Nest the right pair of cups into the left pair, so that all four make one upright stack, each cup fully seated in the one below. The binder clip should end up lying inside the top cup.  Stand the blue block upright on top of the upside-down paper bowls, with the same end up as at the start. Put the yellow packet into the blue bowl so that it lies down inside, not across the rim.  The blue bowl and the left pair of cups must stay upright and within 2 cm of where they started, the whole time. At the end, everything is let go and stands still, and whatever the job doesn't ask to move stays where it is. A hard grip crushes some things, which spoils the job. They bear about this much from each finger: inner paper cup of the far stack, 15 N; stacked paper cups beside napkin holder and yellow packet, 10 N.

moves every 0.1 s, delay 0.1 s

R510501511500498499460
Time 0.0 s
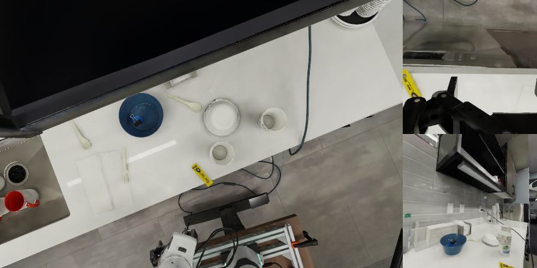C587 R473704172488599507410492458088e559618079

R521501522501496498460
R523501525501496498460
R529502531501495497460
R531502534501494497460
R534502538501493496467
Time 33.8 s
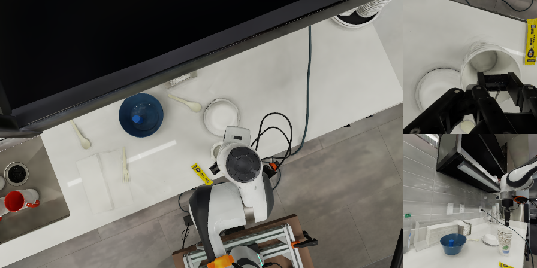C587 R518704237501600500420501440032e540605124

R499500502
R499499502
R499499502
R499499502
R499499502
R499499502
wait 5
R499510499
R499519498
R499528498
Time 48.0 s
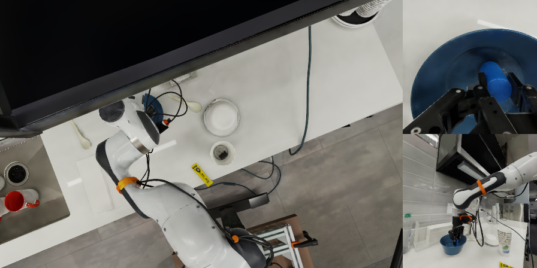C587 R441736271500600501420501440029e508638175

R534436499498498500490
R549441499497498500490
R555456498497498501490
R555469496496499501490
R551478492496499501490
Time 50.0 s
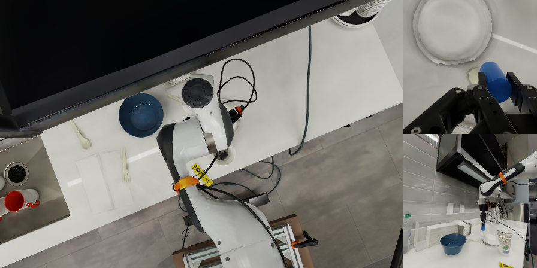C587 R499715275502600500424502435029e529619163

R537507498500498502490
R528505498
R527509499
R523511499500499503490
R522513499500499503490
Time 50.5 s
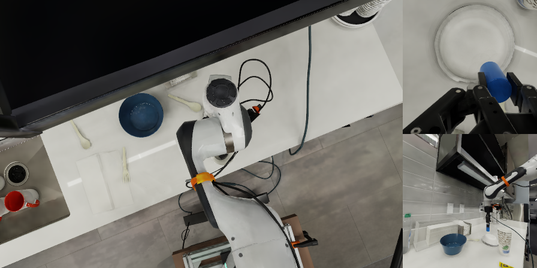C587 R512718275503600500426502433029e532619162

R521513499500499503490
R513509500
R505510500
R498510500
R495511500
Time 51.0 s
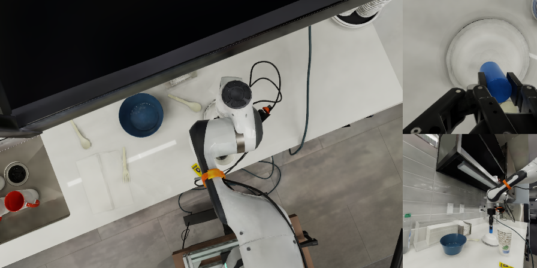C587 R520723275502600499426501433029e534619163

R495512501
R495512502
R495512503
R495512504
R495511504
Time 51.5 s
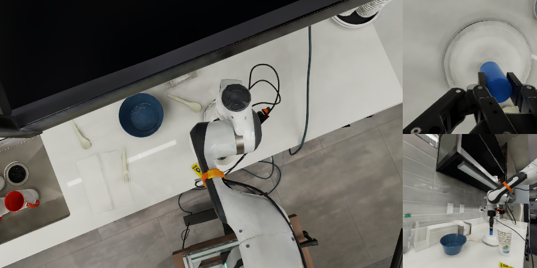C587 R520726274502600500426501432029e534619163

R495508504
R495505504
R495503504
R495502504
R496502503
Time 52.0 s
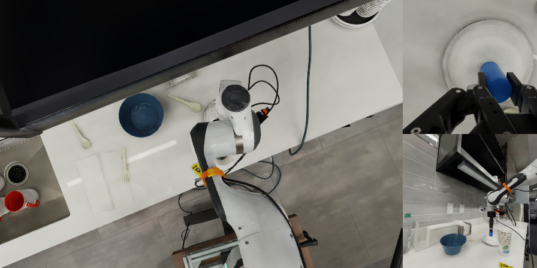C587 R519728274502600500426501433029e534619164

R497501503
R498501503
R499501502
R499501502
R499501502
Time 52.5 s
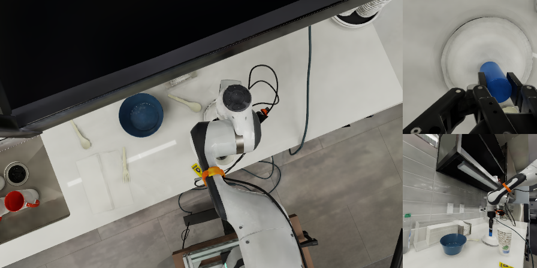C587 R519728275500600500426500433029e534619164

R499501502
hold
hold
hold
hold
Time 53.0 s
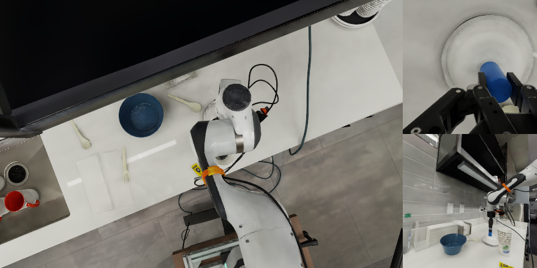C587 R518728275500600500426500432029e534620164

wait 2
R501501499500500500522
R501501499500500500522
R501501499500500500522
R500499499500500500515
R500496500500500500507
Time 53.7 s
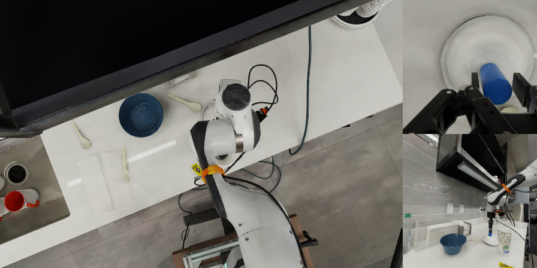C587 R519730275500600499426499433048e534620165

R500494501
R500495500
R500496499
R501497498
R501498497
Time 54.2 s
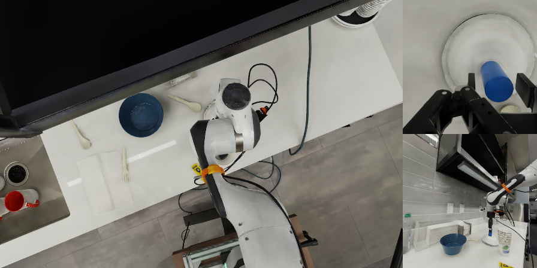C587 R518729276500600500426500433052e534620165

R501498497
R501498497
R501485497
R501473497
R496457489500500500487
R490446481500500500487
R484454469500501500489
R479465461
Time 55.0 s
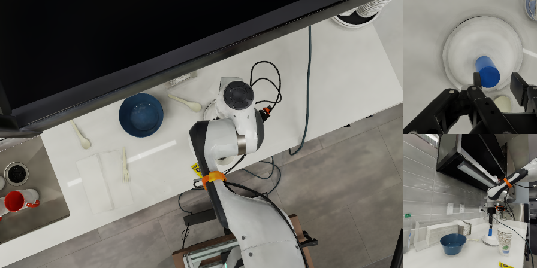C587 R517717274500600500427500432039e534617160

R477479454
R477488450
R478490449500503499500
R479489449500503499500
R480489449500503499500
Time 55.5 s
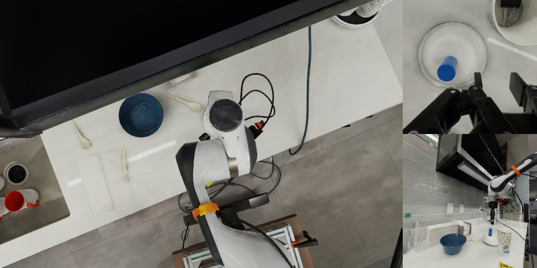C587 R508707260499600500427499432038e534611147

R481490448500503499500
R482491448500503499500
R486497446500504499500
R490502445501504499500
R493507445501504499500
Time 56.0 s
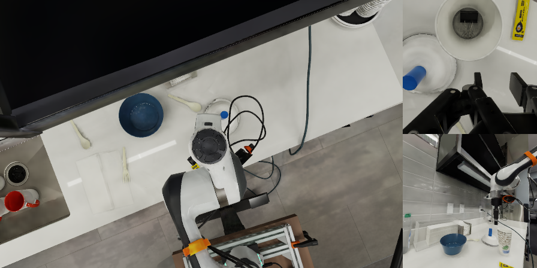C587 R500703244500600499427499432038e535607134

R498514446501503500500
R502520449502503500500
R504524452503503500500
R506531457504503500500
R505535461504503500500
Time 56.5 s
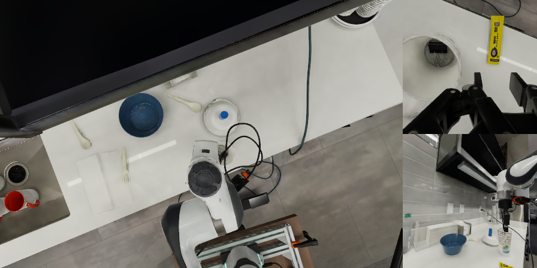C587 R500708225500600497426498433038e538605121

R505537464504503500500
R503540473503503501500
R502540482503503501500
R500537490503503501500
R499533495503503500500
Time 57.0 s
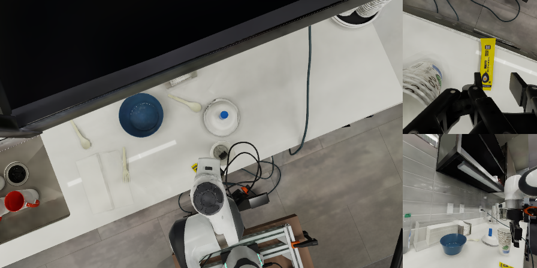C587 R502722214500600497426498433038e539605115

R497525498503503500500
R496522500502503500500
R496519502502502500500
R496517503502502500500
R496516503
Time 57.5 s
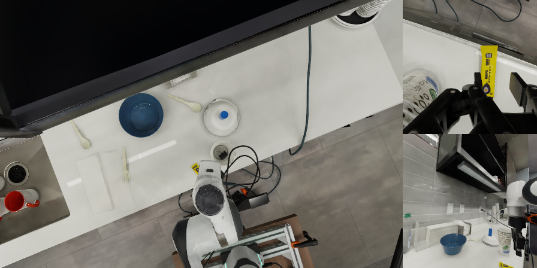C587 R502730213500600498425499434038e538605117

R496516503
R496516502
R496515502
R496514502
R496510502
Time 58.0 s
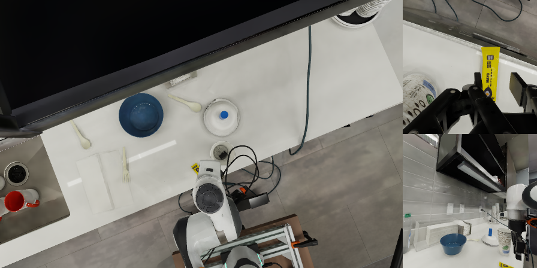C587 R502734213500600498425499434038e538605119

R497508502
R497506503502502500500
R497505503502502500500
R497505502502502500500
R497505502502502500500
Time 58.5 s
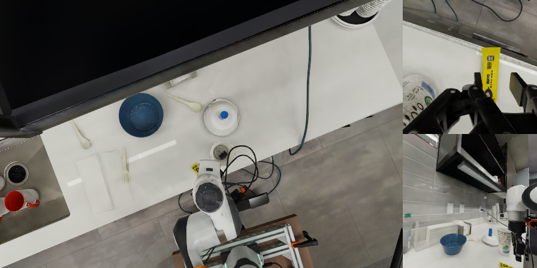C587 R502735213500600498424499434038e537605121

R497504501
R498503501
hold
hold
hold
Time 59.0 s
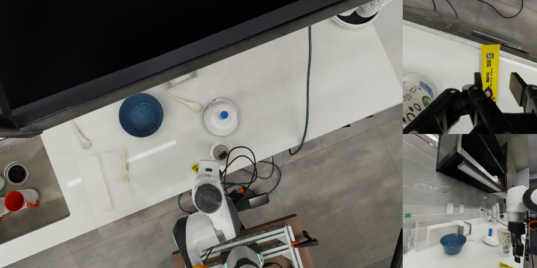C587 R501736213499600499423499436038e537605121

hold
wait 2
R501511500
R500520500
R499521499
R499523499
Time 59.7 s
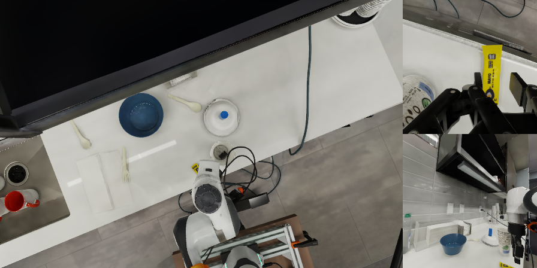C587 R501738213500600500423500436038e537606123

R499522500
R499520501
R499515501
R499513500
R499511500
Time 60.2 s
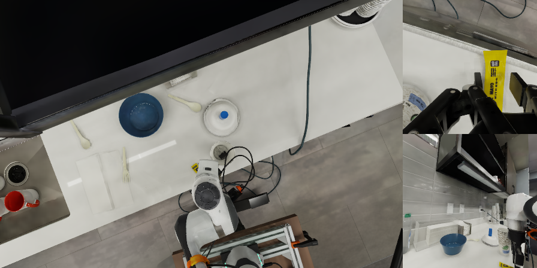C587 R501746213500600500424500436038e535606129

R500510500
R500510500
R500511500
R501510500
R501507500
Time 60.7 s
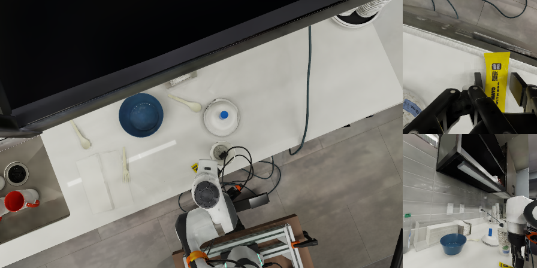C587 R500749213500600500424500435038e534607132

R501504500
R501502500
R501502500
R501502500
R501502500
R501502500
R501502500
R501502500500500500488
R501502500500500500488
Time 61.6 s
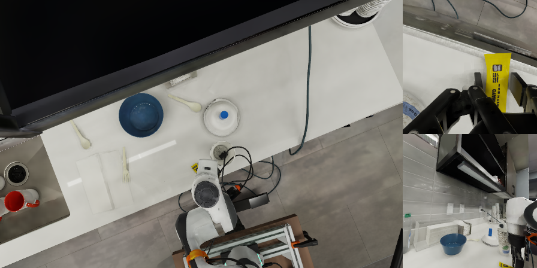C587 R500750213500600500424500436037e534607133

R501502500500500500490
R499503497
R498503497
R498503497
R498503497
R498503497
R498503497
R498503497
R498503497
R498503497
R498503497
R498503497
R498503497
R498503497
R498503497
R498503497
R498503497
R498503497
R498503497
R498503497
R498503497
R498503497
R498503497
R498503497
R498503497
R498503497
R498490497
R498476497
R488458502
R479440508
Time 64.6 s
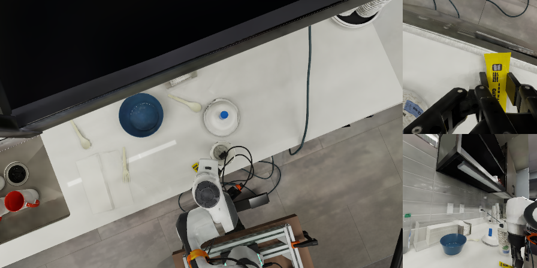C587 R501749214500600500424500436027e534607132

R462433517
R449434522
R447447522
R450458522
R455467523
